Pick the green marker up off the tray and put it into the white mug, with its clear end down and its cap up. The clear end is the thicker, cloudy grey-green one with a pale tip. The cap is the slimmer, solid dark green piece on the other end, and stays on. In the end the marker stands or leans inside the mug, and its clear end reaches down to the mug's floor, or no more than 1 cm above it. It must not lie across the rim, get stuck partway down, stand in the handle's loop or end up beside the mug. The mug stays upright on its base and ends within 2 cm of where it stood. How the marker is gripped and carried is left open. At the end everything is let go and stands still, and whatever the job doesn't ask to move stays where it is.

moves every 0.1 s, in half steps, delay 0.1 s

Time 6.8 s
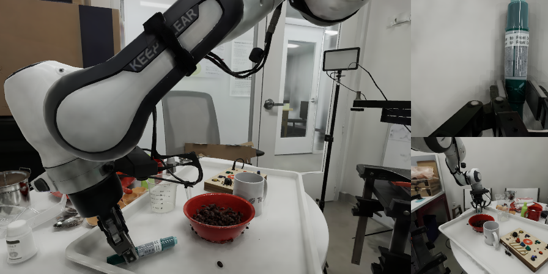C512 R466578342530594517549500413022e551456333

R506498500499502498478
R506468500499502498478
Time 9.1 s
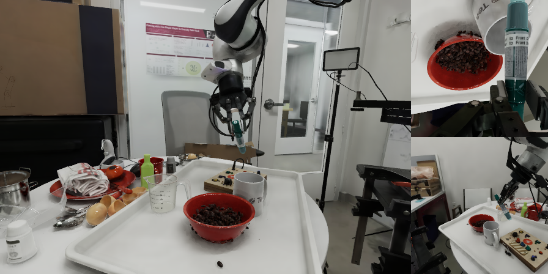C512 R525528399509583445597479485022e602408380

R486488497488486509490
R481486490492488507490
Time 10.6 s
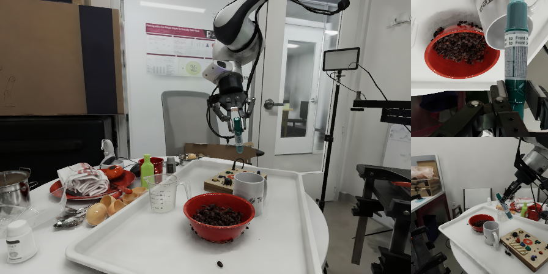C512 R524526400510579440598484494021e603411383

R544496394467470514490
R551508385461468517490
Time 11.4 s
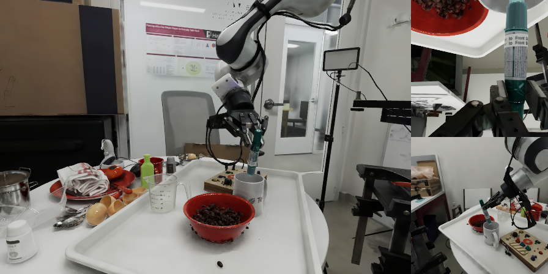C512 R532535381518561423598499521021e604419389

R502590523
R500588522
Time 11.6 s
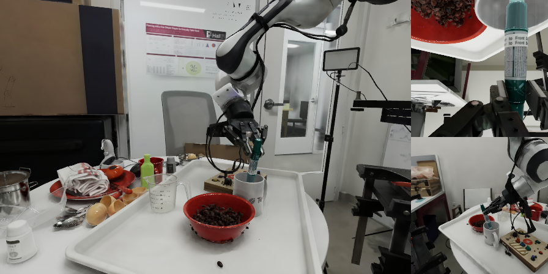C512 R533540382517559421598501522021e603424392

R496580518504494499490
R494574519506494500490
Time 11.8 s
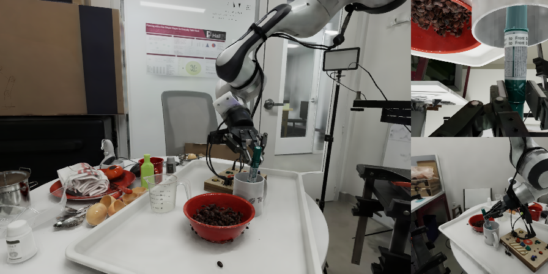C512 R533545383517558420598501522021e602429394

R496562517508494499490
R497554516508496499490
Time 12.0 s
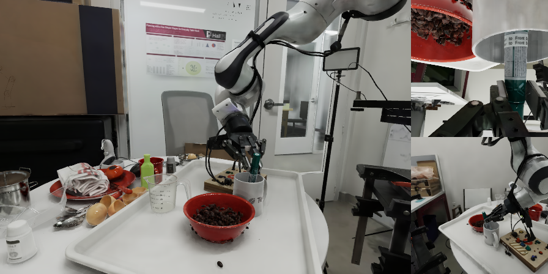C512 R533549383518557420598501522021e601432395

R499540513508496499490e491524504
R500530513508496499490e493516503
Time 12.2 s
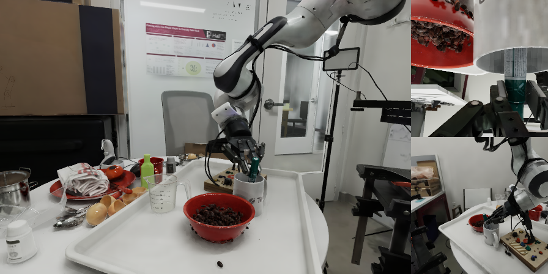C512 R532552384518557420597501522021e600434396

R500524511508496499490
R498518507508496499490
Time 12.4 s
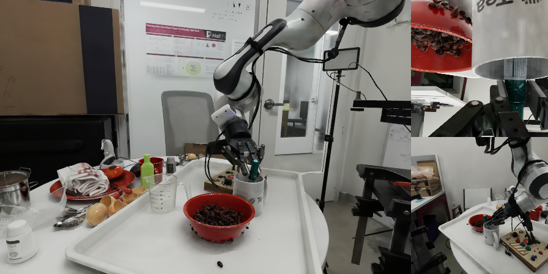C512 R532553384518558420597501523021e600435396

R500514504506498500490
R499512503506498498490
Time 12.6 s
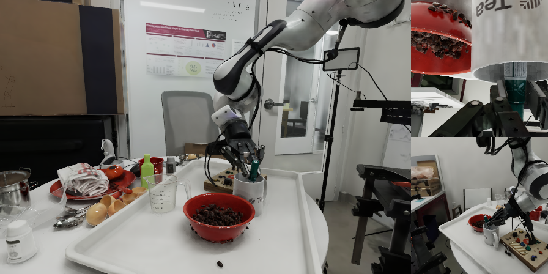C512 R532554385518558421597501523021e600436396

R498510501
R499506498
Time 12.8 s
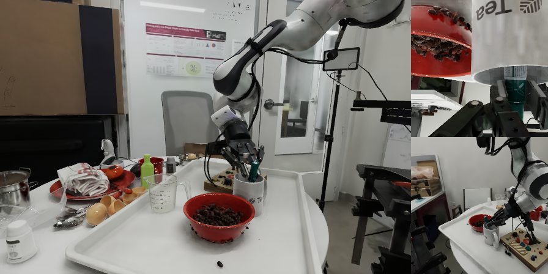C512 R532555385519559422597501524021e600436396

hold
hold
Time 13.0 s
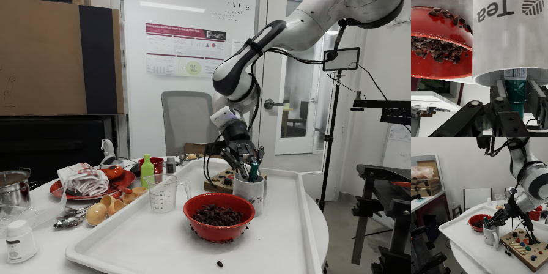C512 R532555385519560422597500525021e599436396

hold
hold
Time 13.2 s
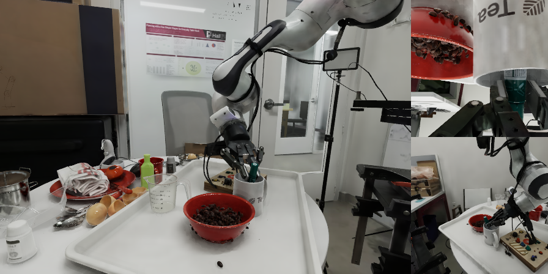C512 R532555385520560422597500524021e599436396

hold
hold
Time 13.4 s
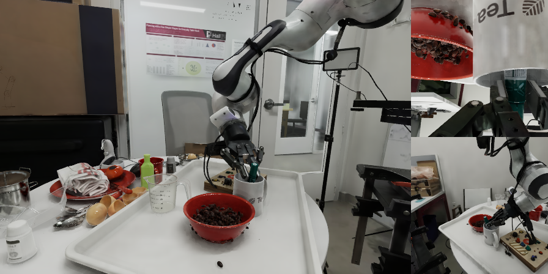C512 R532555385520560422597500524021e599436396

hold
R503502501500500500516
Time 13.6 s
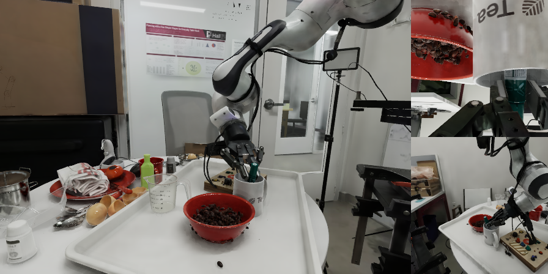C512 R532555385520560422597499524021e599436396

R503502501500500500516
R501502502500500500516
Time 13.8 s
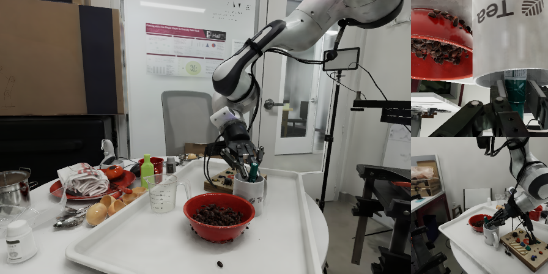C512 R532555385520560422597499524025e599436396

R501502502500500500510
R497482514
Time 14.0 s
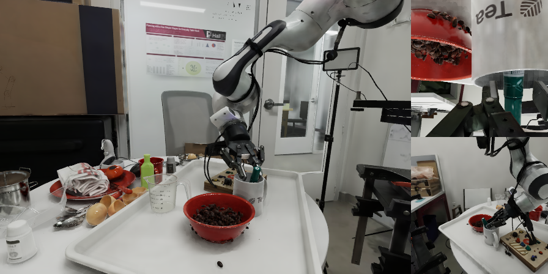C512 R532555385520560422597499524037e599436396

R493464526
R491436538500500500540
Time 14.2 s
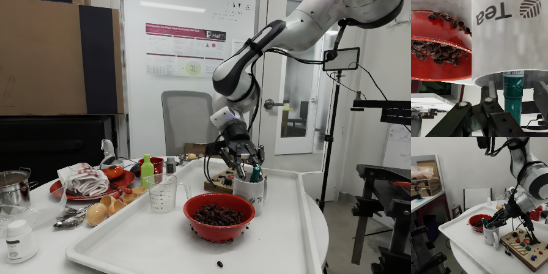C512 R532555386519560423597499523038e599436396

R493410543498498501540
R492392537497498499540
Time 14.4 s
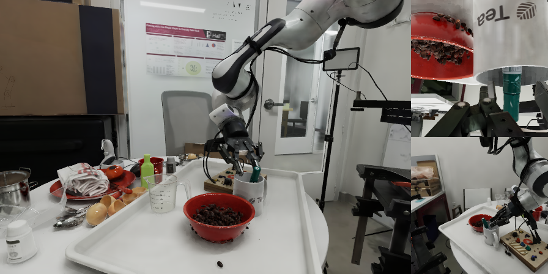C512 R531553389519561423597499523044e599436396

R494382530497498499534
R496382517496500500526
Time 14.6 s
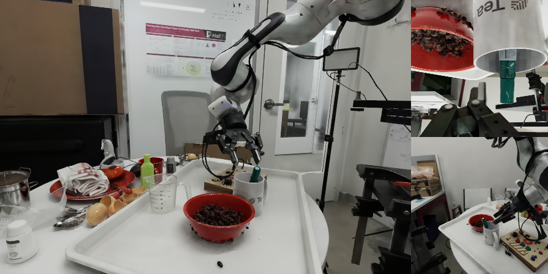C512 R530546393520561424597499524060e600434395

R498386507494502500518
R500416496494502500510
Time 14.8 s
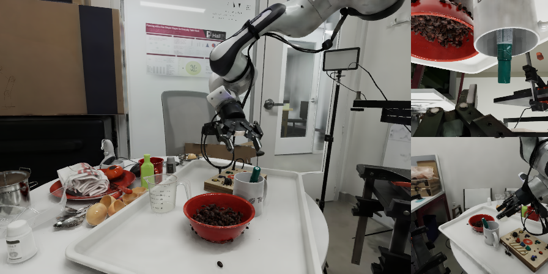C512 R530539395521562424597499525077e600431394

R503444490494504500500
R503466486494504500500
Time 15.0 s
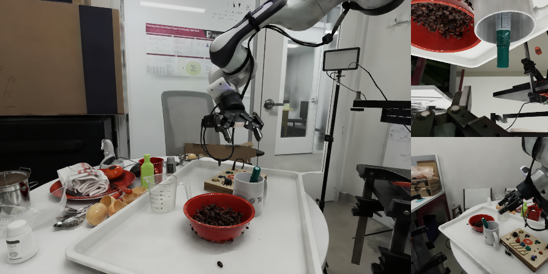C512 R529534397521562425597499525083e601428393

R502476482492504501500
R504478482492504501500
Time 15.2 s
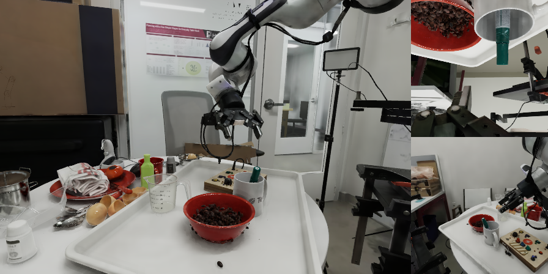C512 R529533397521563425597499525083e601428393

R504478482492504501500
R505480485494502500500
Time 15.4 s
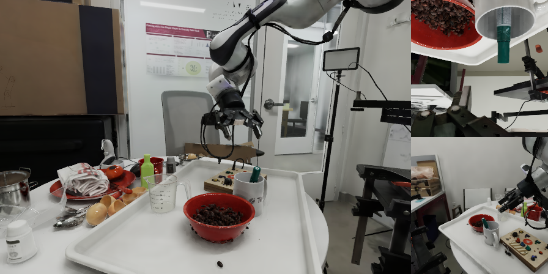C512 R529533396520562424597499525083e601428393

R507484489
R504488494
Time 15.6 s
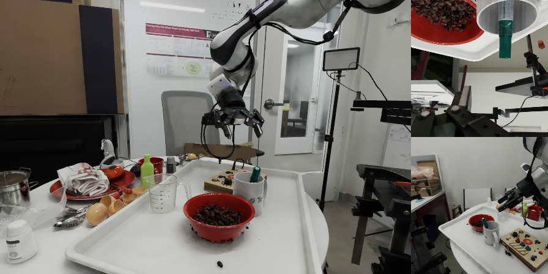C512 R529531395519560423597500524083e601427393

R503494497
hold
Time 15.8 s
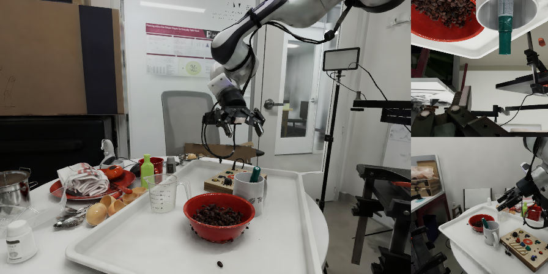C512 R530531395519560422597500524083e602427393

hold
hold
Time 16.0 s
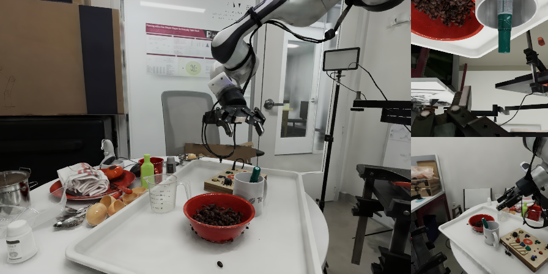C512 R530530395519560422597500524083e602426393

hold
hold
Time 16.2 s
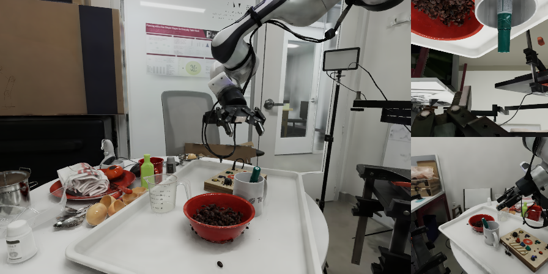C512 R530530395520560422597500524083e602426393

hold
hold
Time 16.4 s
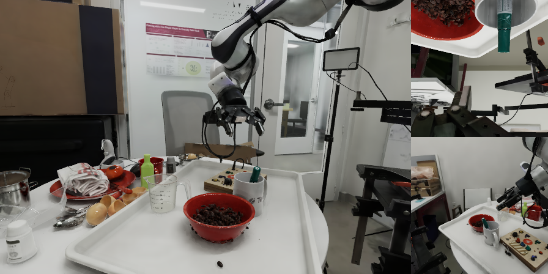C512 R530530395520560422597500524083e602426393

hold
hold
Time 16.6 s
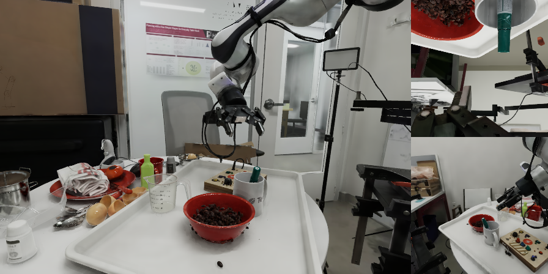C512 R530530395520560422597500524083e602426393

hold
hold
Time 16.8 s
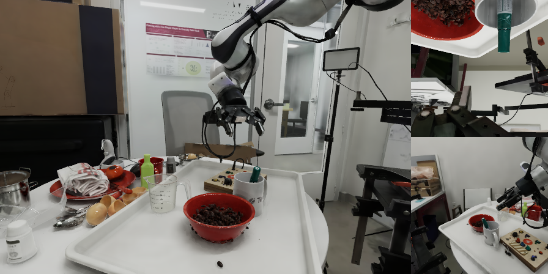C512 R530530395520560422597500524083e602426393

hold
hold
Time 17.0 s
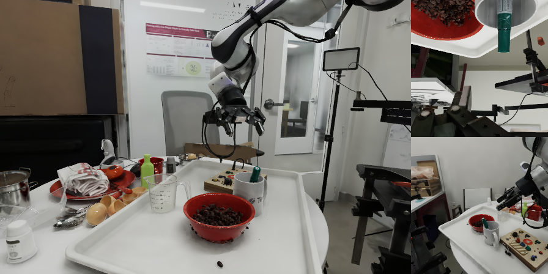C512 R530530395520560422597500524083e602426393

hold
hold
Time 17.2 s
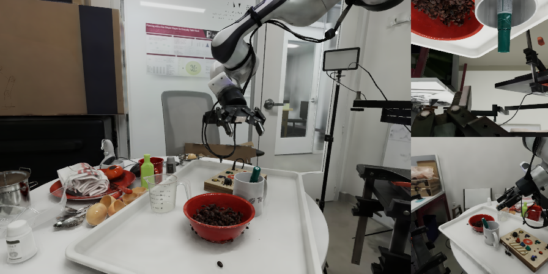C512 R530530395520560422597500524083e602426393

done
